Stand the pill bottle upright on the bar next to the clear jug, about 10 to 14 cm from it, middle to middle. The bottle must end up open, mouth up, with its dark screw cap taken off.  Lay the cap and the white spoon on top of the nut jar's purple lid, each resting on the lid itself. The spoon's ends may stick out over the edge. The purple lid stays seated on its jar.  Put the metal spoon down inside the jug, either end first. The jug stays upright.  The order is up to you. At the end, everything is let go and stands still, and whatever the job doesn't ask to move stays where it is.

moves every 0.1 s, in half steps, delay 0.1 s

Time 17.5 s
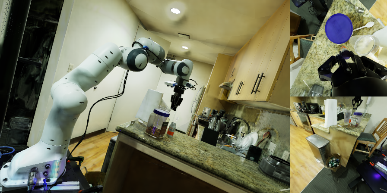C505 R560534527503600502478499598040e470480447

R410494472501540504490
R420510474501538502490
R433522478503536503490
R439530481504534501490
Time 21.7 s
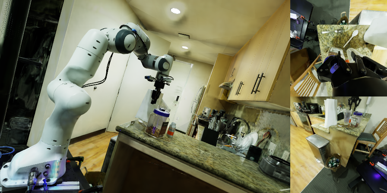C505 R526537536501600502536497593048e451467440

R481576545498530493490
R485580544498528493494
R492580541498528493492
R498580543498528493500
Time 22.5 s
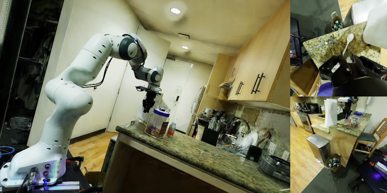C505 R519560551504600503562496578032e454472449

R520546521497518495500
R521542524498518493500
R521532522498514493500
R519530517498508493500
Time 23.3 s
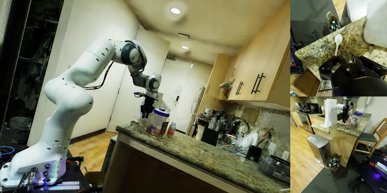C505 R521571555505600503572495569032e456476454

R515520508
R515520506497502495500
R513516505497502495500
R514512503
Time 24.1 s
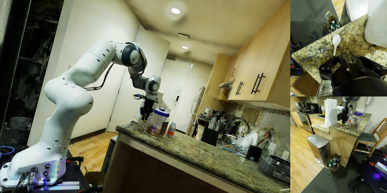C505 R521575556505600503573495568032e457478455

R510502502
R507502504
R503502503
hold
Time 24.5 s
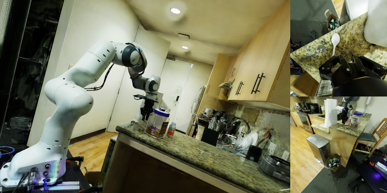C505 R522575557507600502573494568032e457478456

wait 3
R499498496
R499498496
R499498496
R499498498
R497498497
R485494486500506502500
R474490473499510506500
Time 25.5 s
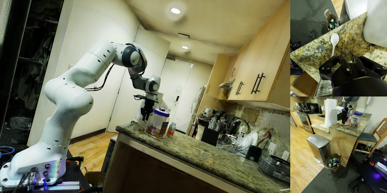C505 R523575557507600502573494568032e458478456

R457496457500518508495
R444500443499522512495
R443502445499520512500
R450514453502516511500
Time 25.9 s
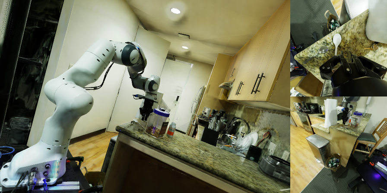C505 R520575554505600500578496563027e456477455

R460524463502514509500
R466530471502512509500
R474532479504510507500
R481522487505508505500
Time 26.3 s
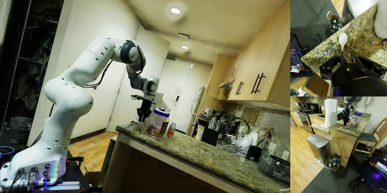C505 R516578549502600497582500558027e455475453

R483518492505506503500
R486516497508504502500
R488518499508502502500
R488522499508502502500
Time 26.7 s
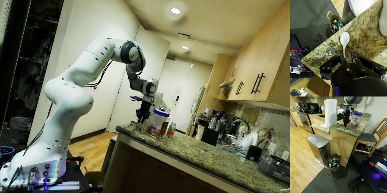C505 R515581548501600497583501556027e455475453

R488524499506502501500
R490518500506502501500
R489514502506502501500
R491510502506502501500
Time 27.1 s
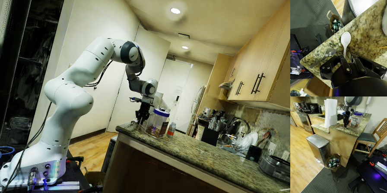C505 R515583547501600497583501556027e455475453

R491508502506502501500
R493508502506502501500
R493508502506502501500
R492506500505502503500
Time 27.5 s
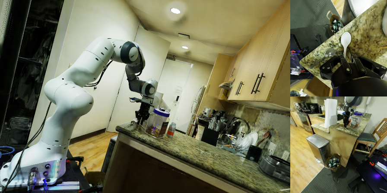C505 R515584548501600498583500556027e455475453

R494502499
R495502497
R495502497
R495502497
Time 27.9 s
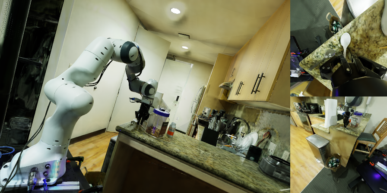C505 R514584548500600500584500555027e455475453

R495502497
R495502497
R497502497
R497502497
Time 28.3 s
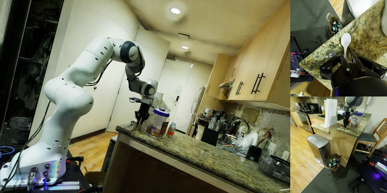C505 R514584548500600501584500555027e455475452

hold
hold
hold
hold
R499502498498500500473
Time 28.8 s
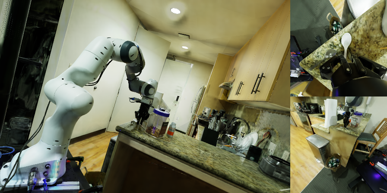C505 R514584548500600501583500556027e455475452

R499504498498500500473
R500502498498500500477
R504502499500500500487
R506504501500502500491
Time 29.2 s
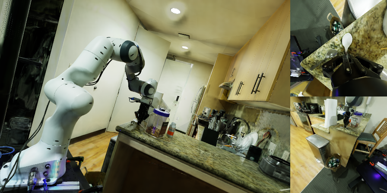C505 R513584548500600500583500556009e454474452

R506504501500502500491
R504484501500500500491
R504466501
R487442495500498500491
R472420489500494500491
R457398483500490498491
R448388477500488498491
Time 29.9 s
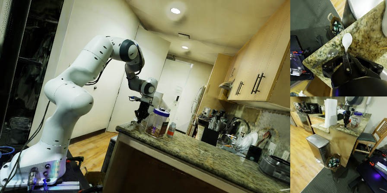C505 R511580547499600500582501557009e453473450

R446388466500486498491
R451390457500484498491
R460392451500482498491
R465394448500482500491
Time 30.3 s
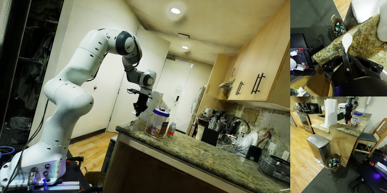C505 R505569545500600500579500561009e448468445

R474394444500482500491
R481394444502482500491
R494396441502480500491
R503398437502480500491
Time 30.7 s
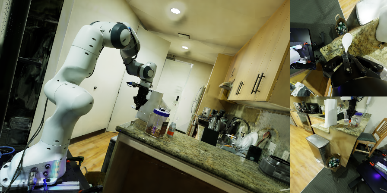C505 R501555537500600499572501569009e442463436

R516402434502480500491
R524406434502478500491
R534414436502478500491
R541420440504478501491
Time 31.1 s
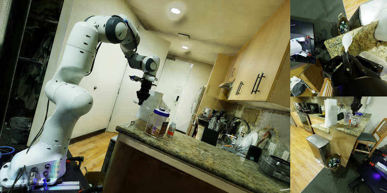C505 R504543528500600499565501576009e439461429

R530438460504484501491
R517454480502490500491
R505466495
R500472502
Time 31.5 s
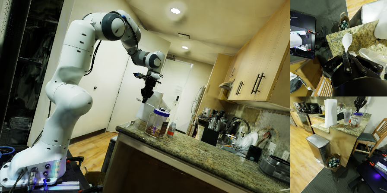C505 R509538521500600500559500581009e437460425

R499474504
R499474504
R499474504
R499480504
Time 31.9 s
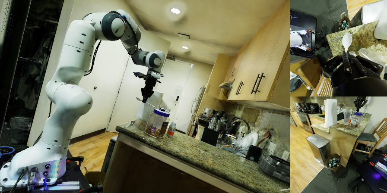C505 R508537521500600499558500581009e437460425

R500488502
R500496502
hold
hold
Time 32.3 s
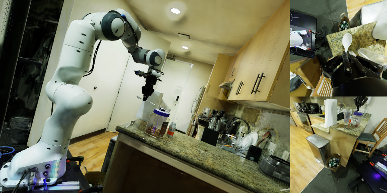C505 R508534522500600500558500581009e437460425

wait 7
R518500494500496500491
R534498488500490500491
R559490479502482500491
R581482472502476500491
R594478469500472500491
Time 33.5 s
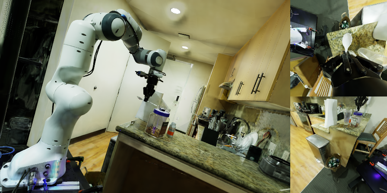C505 R512534520500600500553500585009e438460425

R598476470500472500491
R599480473500470502491
R599486475500470502491
R599498475500470502491
